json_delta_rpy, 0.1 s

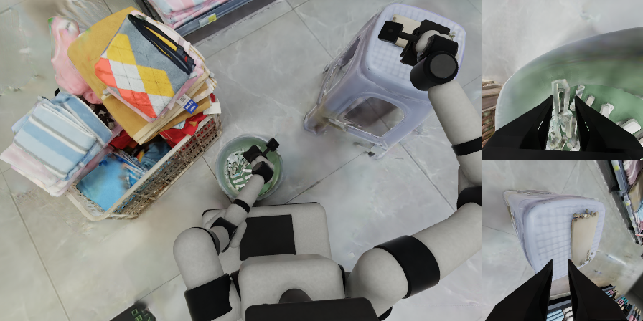R 554 -408 575, 42 -24 -87, 76 -43 49, 23. L 436 4 44, 50 2 -86, -67 -62 -41, 34. Camera 137 86 1249, 22 -2 -98, -8 -100 0

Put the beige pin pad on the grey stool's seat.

{"right": {"grip": 0.25}, "left": {"position": {"x": 2.0, "y": 1.1, "z": 0.0}, "rotation": {"roll": 0.1, "pitch": -0.1, "yaw": 0.1}}}
